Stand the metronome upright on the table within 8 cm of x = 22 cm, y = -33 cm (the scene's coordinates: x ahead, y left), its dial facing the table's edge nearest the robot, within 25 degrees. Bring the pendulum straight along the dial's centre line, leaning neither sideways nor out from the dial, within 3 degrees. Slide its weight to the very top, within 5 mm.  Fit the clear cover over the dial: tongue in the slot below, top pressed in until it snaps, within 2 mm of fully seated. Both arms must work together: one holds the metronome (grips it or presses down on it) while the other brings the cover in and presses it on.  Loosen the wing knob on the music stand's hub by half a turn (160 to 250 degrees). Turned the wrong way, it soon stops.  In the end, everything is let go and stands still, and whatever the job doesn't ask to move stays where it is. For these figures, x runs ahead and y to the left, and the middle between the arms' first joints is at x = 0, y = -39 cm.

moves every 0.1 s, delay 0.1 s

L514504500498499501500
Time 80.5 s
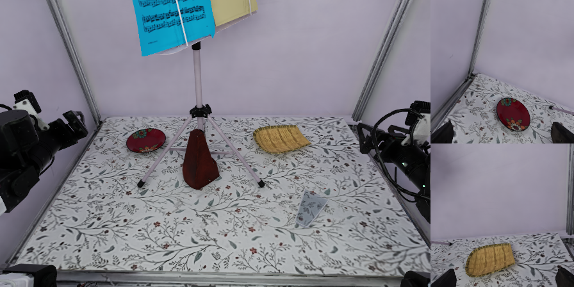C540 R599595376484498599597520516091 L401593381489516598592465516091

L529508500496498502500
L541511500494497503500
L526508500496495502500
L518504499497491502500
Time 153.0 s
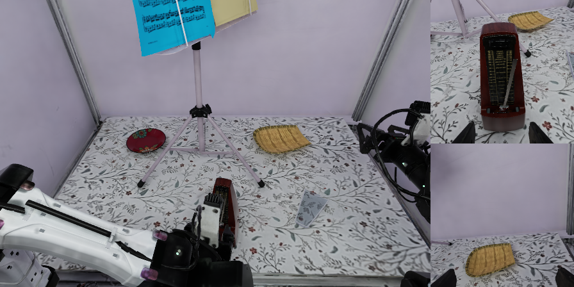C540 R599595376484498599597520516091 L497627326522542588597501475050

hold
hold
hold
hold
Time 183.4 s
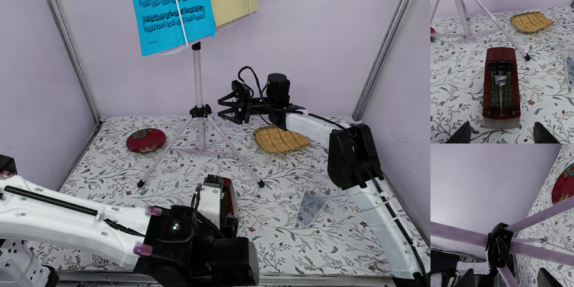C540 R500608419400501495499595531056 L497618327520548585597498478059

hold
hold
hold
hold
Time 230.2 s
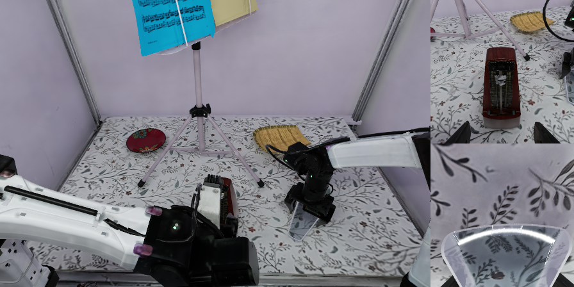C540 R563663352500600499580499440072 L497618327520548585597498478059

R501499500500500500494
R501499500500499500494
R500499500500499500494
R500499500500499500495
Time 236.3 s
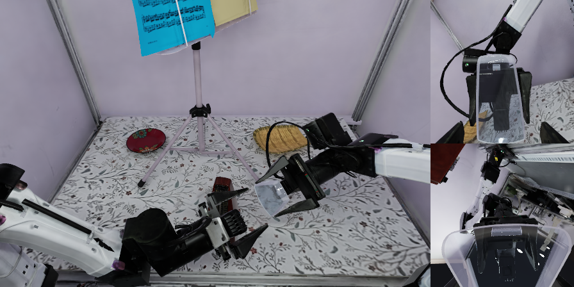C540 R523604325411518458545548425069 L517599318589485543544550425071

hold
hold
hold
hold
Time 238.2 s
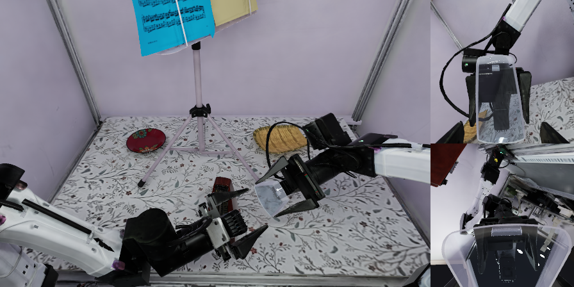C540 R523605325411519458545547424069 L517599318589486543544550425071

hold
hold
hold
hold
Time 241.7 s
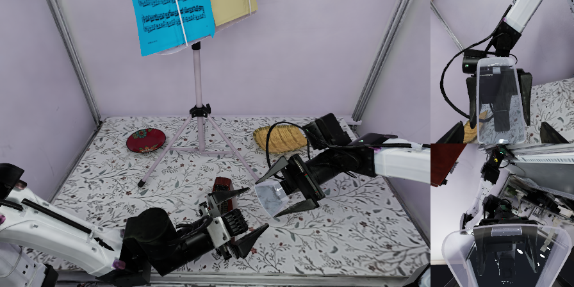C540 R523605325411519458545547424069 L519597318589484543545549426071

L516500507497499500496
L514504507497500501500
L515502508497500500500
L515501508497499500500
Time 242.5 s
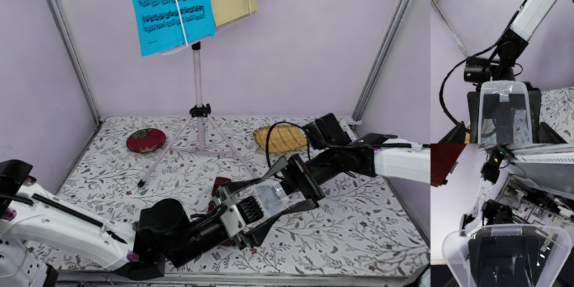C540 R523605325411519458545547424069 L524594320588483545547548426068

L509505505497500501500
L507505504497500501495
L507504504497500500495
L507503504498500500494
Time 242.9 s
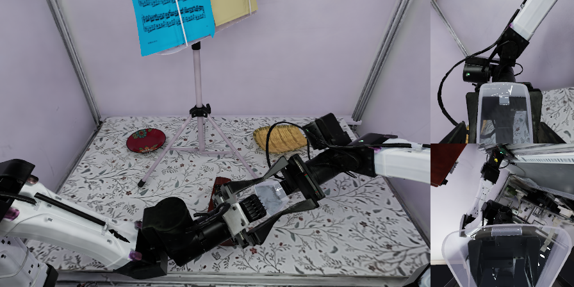C540 R523605325411519458545547424069 L524594321588484545547547425064

L506502504498500500494
L505503503498500500494
L503503502499500500494
L502502501499500500494
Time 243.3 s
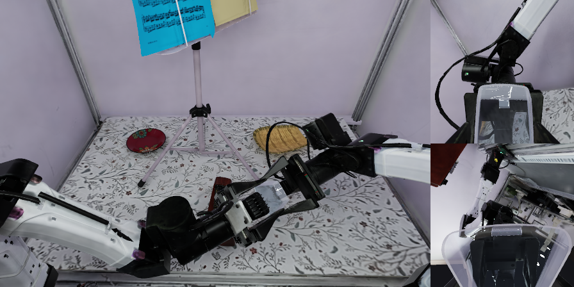C540 R523605325411519458545547424069 L526595321588484545547546425058

L501501501500500500494
L500500501500500500494
L500500501500500500495
L500500501500500500495
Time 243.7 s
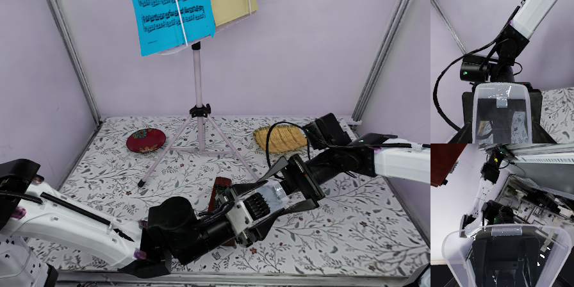C540 R523605325411519458545547424069 L526595321588484545547546424055

L500500501500500500507
hold
hold
hold
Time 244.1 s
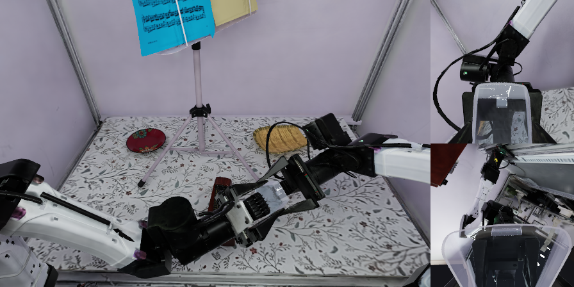C540 R523605325411519458545547424069 L526595321588484545547546424055

hold
hold
hold
hold
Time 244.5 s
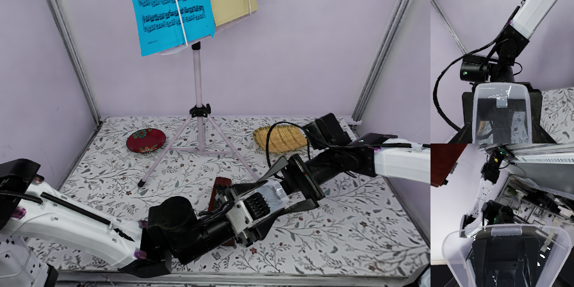C540 R523605325411519458545547424069 L526595322588484545547546424055

hold
hold
hold
hold
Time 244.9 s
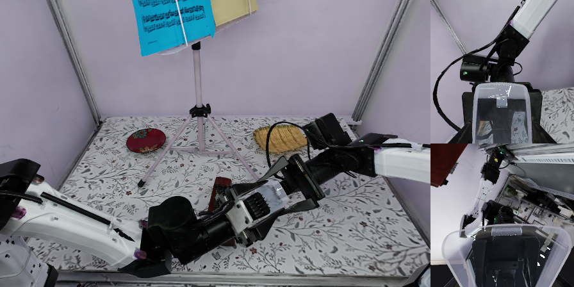C540 R523605325411519458545547424069 L526595322588484545547546424055

hold
hold
hold
hold
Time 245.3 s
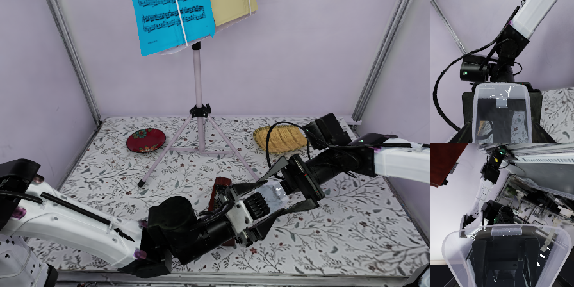C540 R523605325411519458545547424069 L526595322588484545547546424055

hold
hold
hold
hold
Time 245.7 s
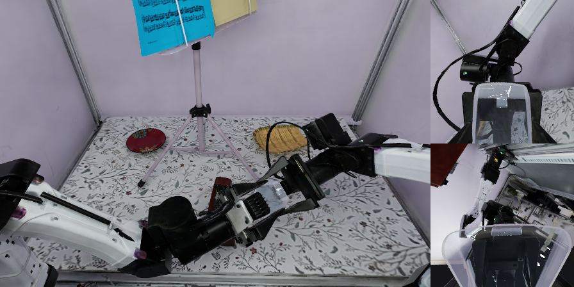C540 R523605325411519458545547424069 L526595322588484545547546424055

hold
hold
hold
hold
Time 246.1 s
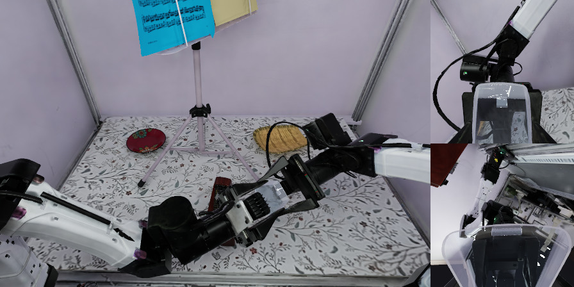C540 R523605325411519458545547424069 L526595322588484545547546424055

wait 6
R500500500500500500517
R500500500500500500517
R500500500500500500512
L501497495
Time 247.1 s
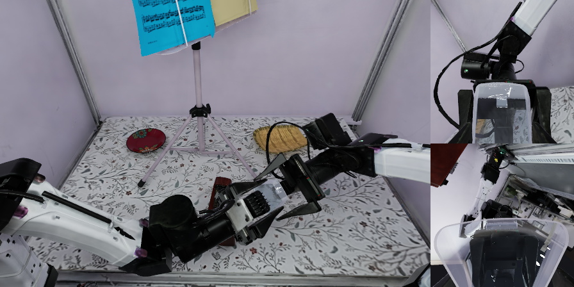C540 R523605325411519458545547424084 L526596323588485546547546425055

L501496494
L501497494
R513497507501499499500 L500497495
R526495514503499497500 L500498496
R526495513502499497500 L500498497
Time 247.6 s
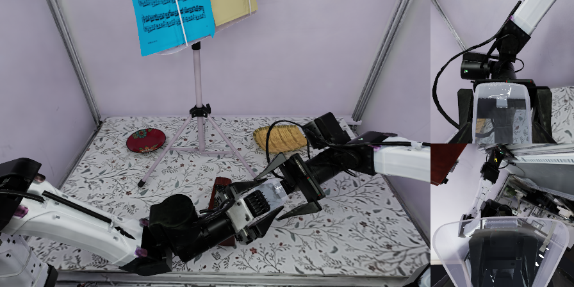C540 R523604326411519458546549426084 L526596323588485546547546425055

R521503506504499491500 L500498498
R512506496508497487500 L501499495
R504505497513496483500 L493504497496495498500
R501508502515497479500 L485509499491488496500
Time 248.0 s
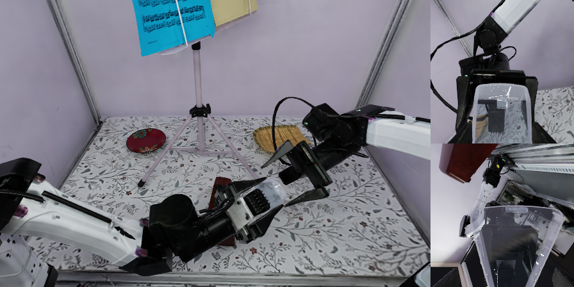C540 R527600332413528460549553431085 L526595323587485547548546425055

R500513503515497476500 L477514501487482494500
R501515505515498475500 L470518507485477493500
R502516506516498475500 L466519513484473492500
R503516507516499474500 L464519516483471492500
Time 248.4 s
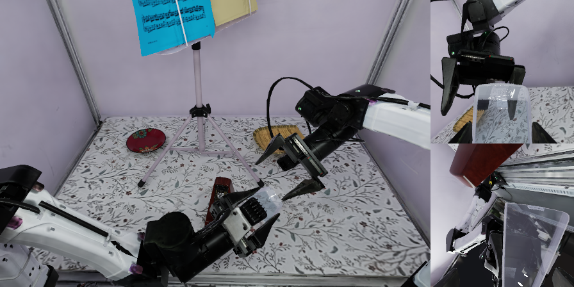C540 R525600333421549463561555443085 L521598320579487560560535428055

R501517509517499474500 L463521516483471492500
R500518511517499474500 L462525515483471493500
R498519514518500475500 L462528514483471494500
R497520515518501475500 L463530513483471495500
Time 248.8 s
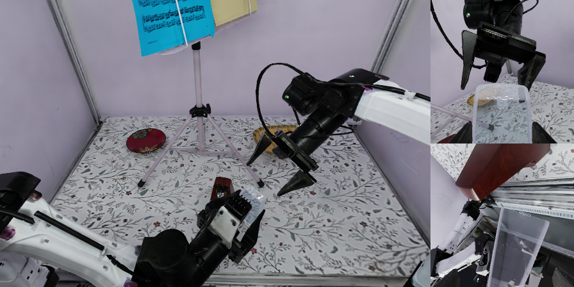C540 R521601335433569471573552456085 L513601322561491578579517440055

R494520517519502476500 L463532512483472497500
R492520520520503476500 L464531511483472498500
R489520523521504477500 L465527510484472497500
R488521525522505477500 L465523510485473497500
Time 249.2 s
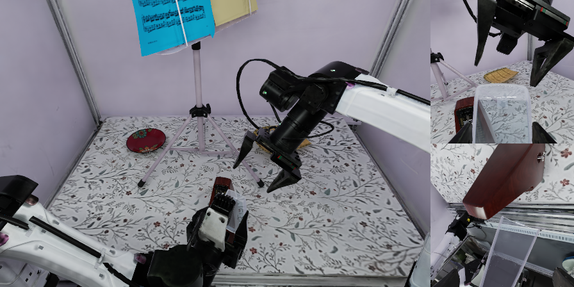C540 R515604339447583484582546468085 L506609324542504591591503458055

R488521526522505477500 L467524516489477498500
R491519525521505479500 L468526520493481500500
R497515522517506482500 L471525521497485503500
R503513520514506485500 L477525522500489506500
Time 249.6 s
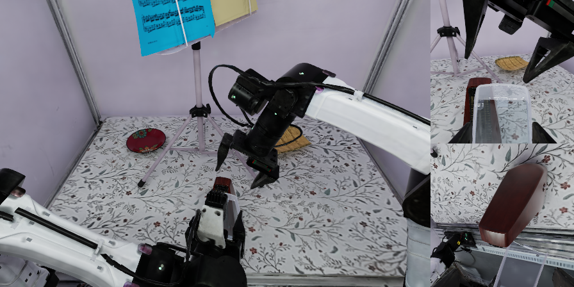C540 R507609343460591499589539476085 L502613326530513594595492470055

R506509518512506487500 L483521522502491506500
R505507515511505488500 L486517521503493506500
R504507513509504489500 L488516518503494506500
R505508511508503490500 L491514516503495506500
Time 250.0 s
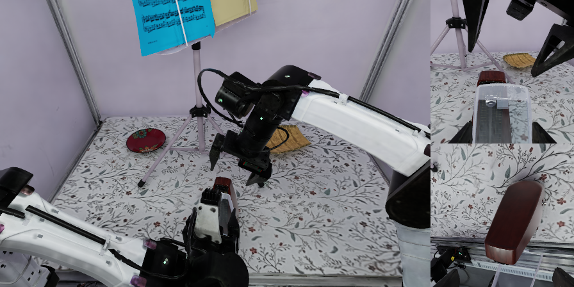C540 R505609346466594508591535478085 L500617330526514596596492475055

R506508511507504490500 L493513515503496506500
R507507511508504491500 L492514515503497506500
R505506510508503491500 L492515515503497507500
R506506508506503492500 L493512513502497507500
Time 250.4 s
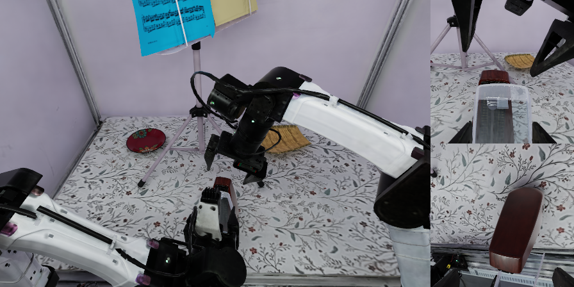C540 R504611347470595512592532480085 L501619332525513596597491476055

R507505508505503493500 L493509510502497506500
R509505508504504494500 L492508508502497507500
R510504508504504494500 L492508507502497507500
R510504507504504494500 L491509507502497507500
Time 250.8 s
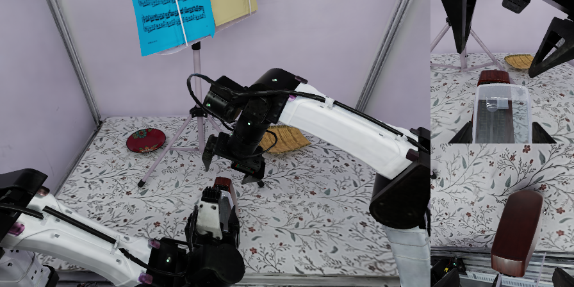C540 R503611348471595513593532480085 L501619333525513596597491476055

R510504507503503495500 L491509507502497507500
R508503506503503495500 L491508507502497507500
R506503504502502497500 L493506505501497505500
R504503503 L496502503501498502500
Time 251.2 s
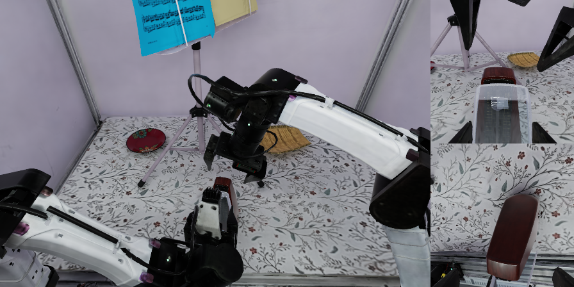C540 R505611349475595517594528479085 L500621335523513596597496477055

R502502501 L497500501
R501502500 L497499500
L497499500
L498499500
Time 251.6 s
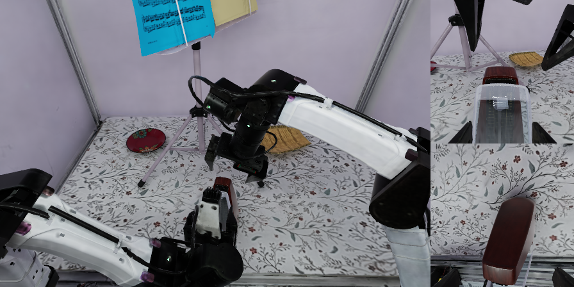C540 R506612350476596517594527478085 L499621335523513597597496478055

hold
R499498500
R498497500
R498496500
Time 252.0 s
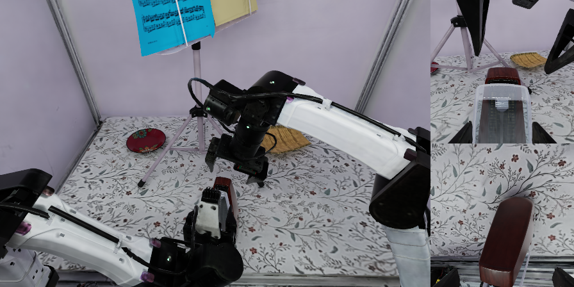C540 R506613349477596517594526478085 L499621335522512597598497478055

R498496500
R498496500
R499496500
R499496499
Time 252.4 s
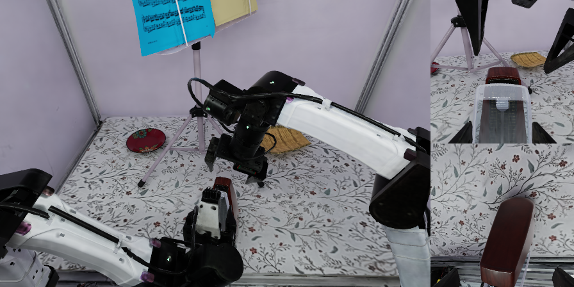C540 R506613350477596517594527478085 L499621335522512597598498478055

R500497499
R500497499
R500497499
R500497499
R500497499
R500497499
R500497499
R500497500
R500498500
hold
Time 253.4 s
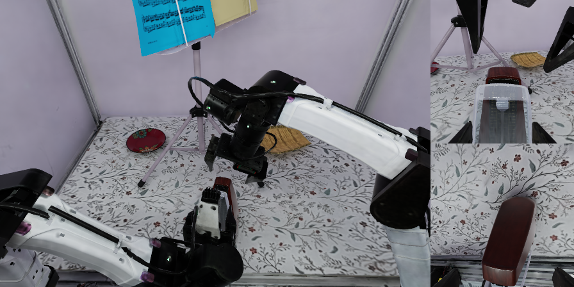C540 R506612349476595517594528479085 L499621335522512597598497478055

hold
hold
hold
hold
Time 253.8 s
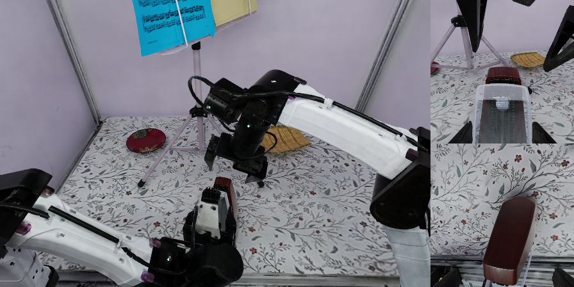C540 R506612350475595517593528479085 L499621335522512597598497478055

hold
hold
hold
hold
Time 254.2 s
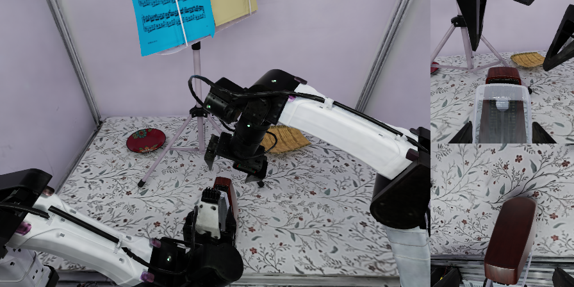C540 R505612350475595517593528479085 L499621335522512597598497478055

hold
hold
hold
hold
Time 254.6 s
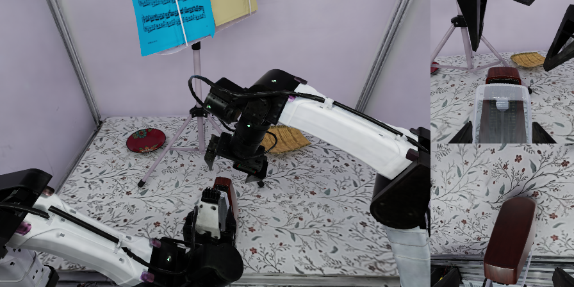C540 R506612349475595517594528479085 L499621335522512597598497478055

hold
hold
hold
hold
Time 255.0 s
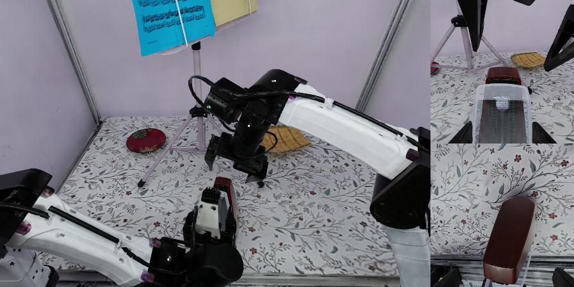C540 R506612349475595517594528479085 L499621335522512597598497478055

hold
hold
hold
hold
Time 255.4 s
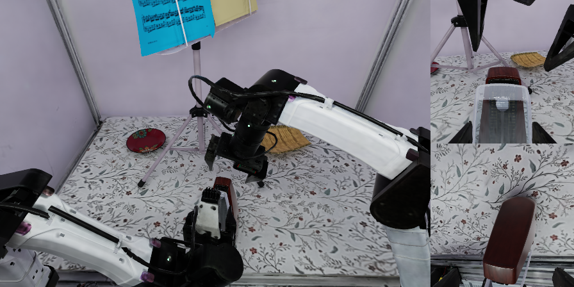C540 R506612349475595517594528479085 L499621335522512597598497478055

hold
hold
hold
hold
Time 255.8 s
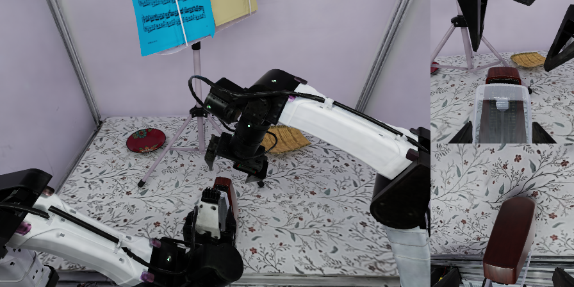C540 R506612349475595517594528479085 L499621335522512597598497478055

hold
hold
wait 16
R498509501498500498495
R497516502496500497495
